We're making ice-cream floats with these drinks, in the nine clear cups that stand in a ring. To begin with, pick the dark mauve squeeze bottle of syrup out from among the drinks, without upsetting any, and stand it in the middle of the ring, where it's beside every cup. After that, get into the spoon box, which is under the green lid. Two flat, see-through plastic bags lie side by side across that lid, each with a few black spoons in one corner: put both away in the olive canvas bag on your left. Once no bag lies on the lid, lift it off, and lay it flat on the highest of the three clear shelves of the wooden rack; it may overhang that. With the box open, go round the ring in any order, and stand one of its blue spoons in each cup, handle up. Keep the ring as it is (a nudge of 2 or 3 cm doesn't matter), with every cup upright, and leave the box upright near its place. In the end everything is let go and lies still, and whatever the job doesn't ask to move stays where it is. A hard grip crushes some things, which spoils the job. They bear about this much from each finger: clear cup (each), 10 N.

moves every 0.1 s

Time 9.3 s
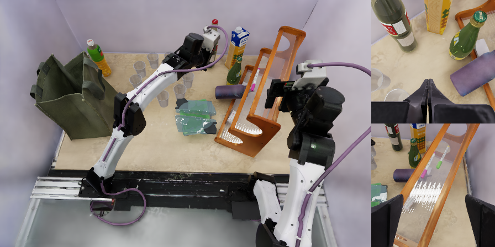C563 R579631349506523597600491496091 L526673419558546568576499435000

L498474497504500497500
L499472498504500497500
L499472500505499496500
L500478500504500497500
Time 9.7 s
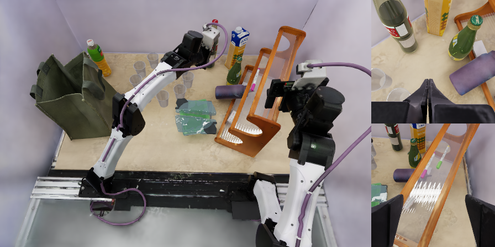C563 R579631349506523597600491496091 L525668418558544568576499435000

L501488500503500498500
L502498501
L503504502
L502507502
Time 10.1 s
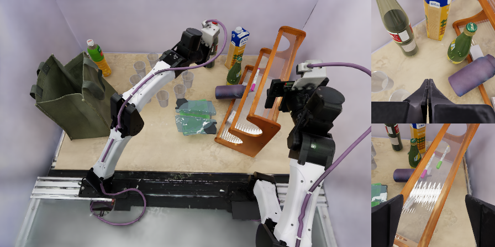C563 R579631349506523597600491496091 L526665418559542569576499435000

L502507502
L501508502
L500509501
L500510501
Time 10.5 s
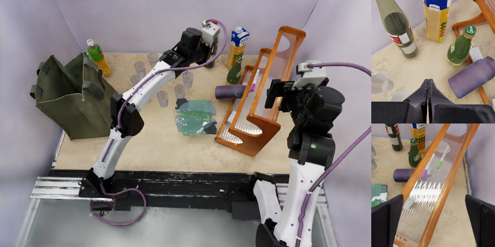C563 R579631349506523597600491496091 L526664418559540570576499435000

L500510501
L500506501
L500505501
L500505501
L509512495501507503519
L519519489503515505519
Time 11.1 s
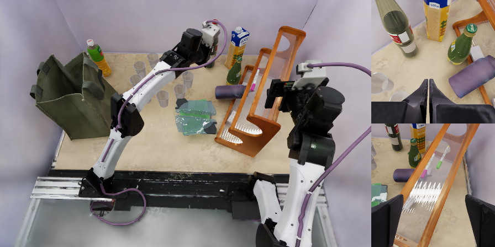C563 R579631349506523597600491496091 L526666418560541569575501434009

L528527484505522506536
L534529479506526506520
L537524476508529505533
L537521476509530504520
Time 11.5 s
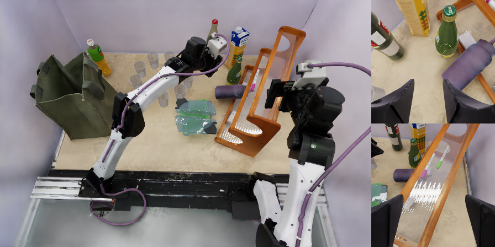C563 R579631349506523597600491496091 L533674412570543557560508420049

L536522476509531503534
L536527477509531503520
L538538480508530503530
L537546482507527504516
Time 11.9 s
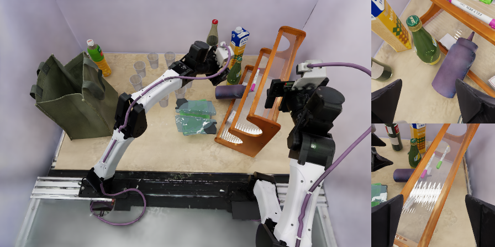C563 R579631349506523597600491496091 L542678407582540541537518409084

L533542485506523503512
L528529489506518500500
L524512493508515497500
L522502497508512495500
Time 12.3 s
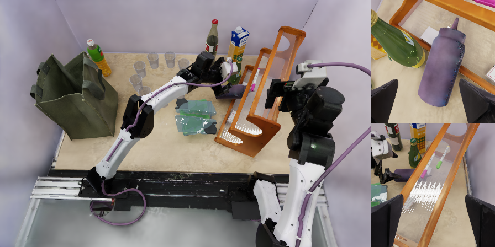C563 R579631349506523597600491496091 L549691404586542529521522405090

L520501498508511495500
L518505498506509496500
L515509496504508498500
L514510496503507498500
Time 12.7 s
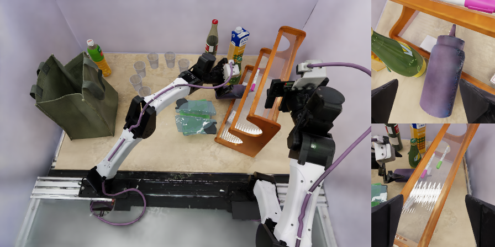C563 R579631349506523597600491496091 L552692404589538526516527405090

L513508496502507498500
L512508496502507498500
L511506497502507498500
L509506496501506499500
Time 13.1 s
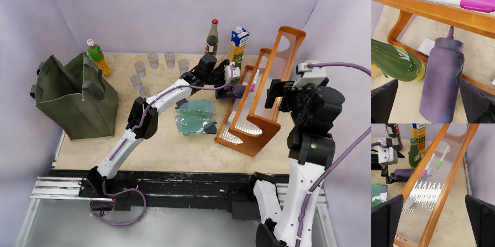C563 R579631349506523597600491496091 L555693404590537524513529405090

L507505496500505499500
L505505495499504499500
L504506495498503500500
L504506495498503500500
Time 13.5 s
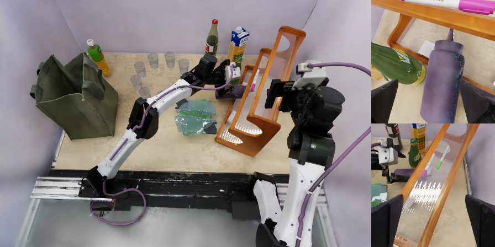C563 R579631349506523597600491496091 L555693404591536523512530405090

L504506495498503500500
L502506496
L500506497
L499503498
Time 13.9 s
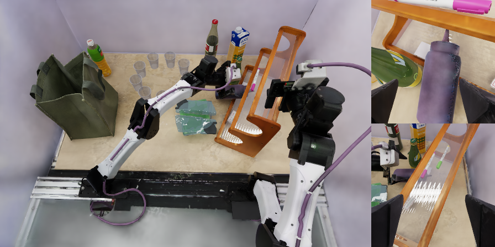C563 R579631349506523597600491496091 L556694403591536520510529405090

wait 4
L499498501
hold
hold
L500498501
L500498501
L504505500501499499500
L508512498
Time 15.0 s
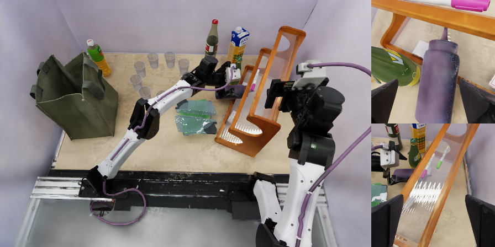C563 R579631349506523597600491496091 L556695403591536520509528405090

L511519498502499499500
L514527498502498499500
L514534500502498499500
L511540503502497500500
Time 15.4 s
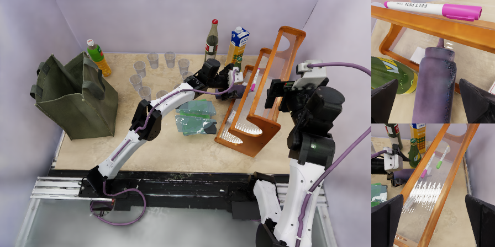C563 R579631349506523597600491496091 L560697401592533520509531405090

L508541506501497500500
L505537507502497499500
L504529508502497499500
L504521507503497498500
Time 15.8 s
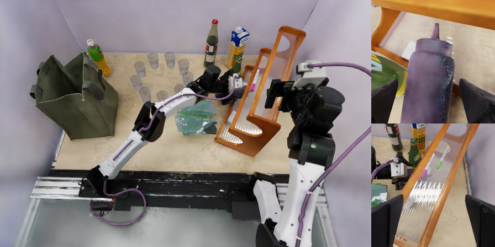C563 R579631349506523597600491496091 L562706402592534520509531406090

L503514506502497498460
L503509505502498499460
L502508504502498499460
L502508503501498499460
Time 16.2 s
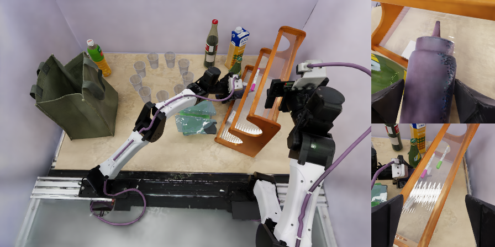C563 R579631349506523597600491496091 L562707402592533521510532406071

L502508503501498499460
L502508503501498499460
L499502502500498500490
L497496501499498502490
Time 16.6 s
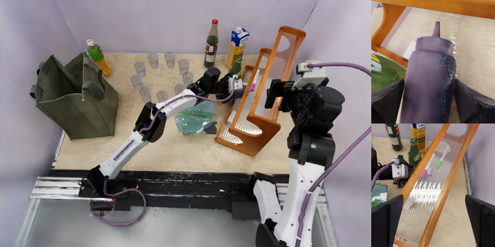C563 R579631349506523597600491496091 L562707403592532522511533406071

L491490502497496504490
L486483503496494506490
L486484502496495506490
L487484501496496505490
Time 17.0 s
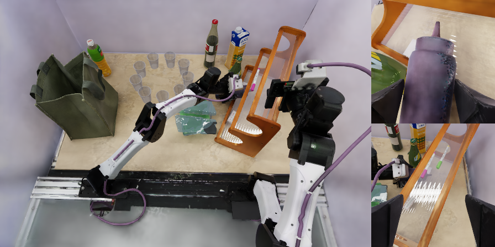C563 R579631349506523597600491496091 L562707403591534523512533406071

L489484500496497504490
L490484500496497504490
L490483500497497503490
L490483500497498503490
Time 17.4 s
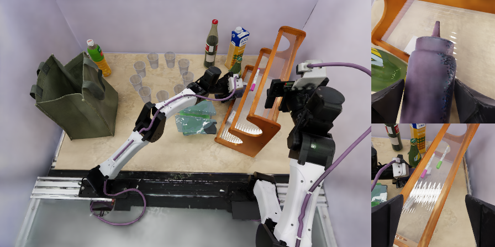C563 R579631349506523597600491496091 L561708403590536525513532406071

L492483500498498502490
L495484499
L499484498
L501484500
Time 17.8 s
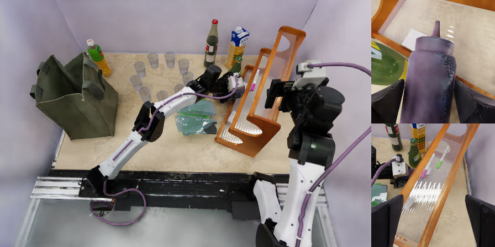C563 R579631349506523597600491496091 L559707402588542525513529405071

L503485501502501496490
L504485502503501496490
L504485502504501496490
L504486502504501496490
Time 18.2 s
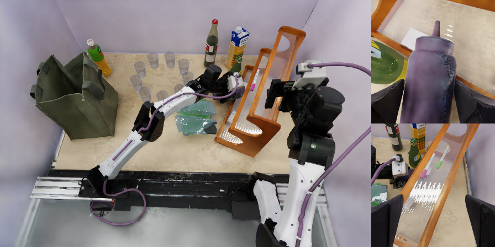C563 R579631349506523597600491496091 L558707402587542524513528405071

L504486502504502496490
L505486503504501496490
L505488503504501496490
L504490502503501497490
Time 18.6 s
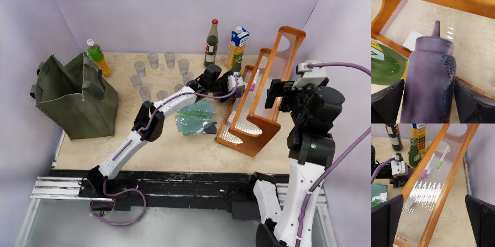C563 R579631349506523597600491496091 L559706402588540525514529405071

L503491502502501498490
L502494501
L501495501
hold
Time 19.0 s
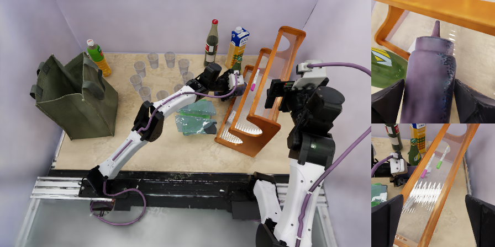C563 R579631349506523597600491496091 L560702403589537525514531406071

L499505500
L499509499
L498510499
L498510499
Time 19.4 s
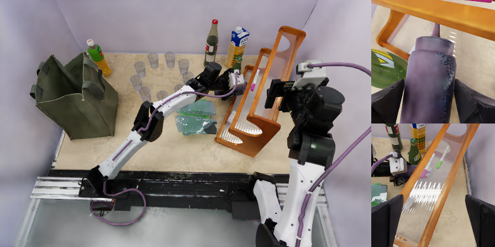C563 R579631349506523597600491496091 L560701403590537525514531406071

L498509499
L499509499
L499508500
L499507500
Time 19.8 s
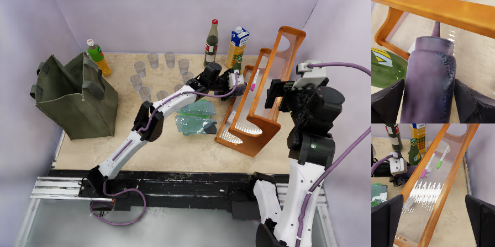C563 R579631349506523597600491496091 L560702402589538525513530406071

L499506500
L500506500
L500506500
L493502503499497502490
L486498505498495504490
L480494507498493506490
L474489509497492507490
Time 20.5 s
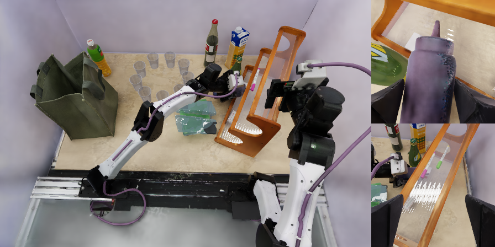C563 R579631349506523597600491496091 L558705402587542525514528405071

L470477510498492506490
L468466511500493505490
L467459510501495504490
L467457508502496503490
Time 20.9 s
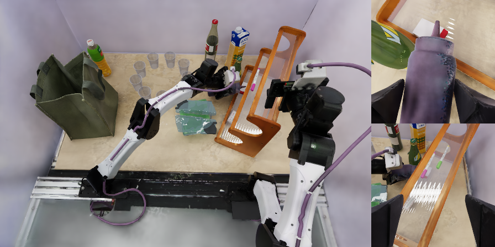C563 R579631349506523597600491496091 L551701405584547528517527405071

L465461505502498503490
L463467502501500503490
L461467500501502503490
L459465498501505501490
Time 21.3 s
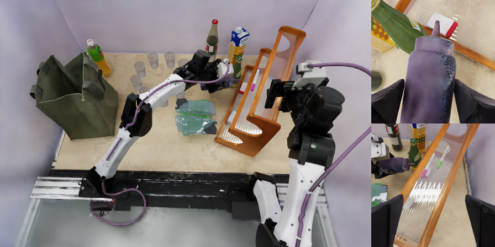C563 R579631349506523597600491496091 L541693408582549530517528406071

L456462492500507501490
L455458485500508501490
L458459475500509502490
L461463467499510503490
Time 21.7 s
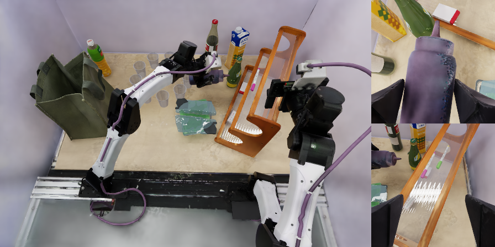C563 R579631349506523597600491496091 L527683407582550527513529405071

L470472465498509504490
L471482462496510505490
L469491460494509506490
L468500461493509507490
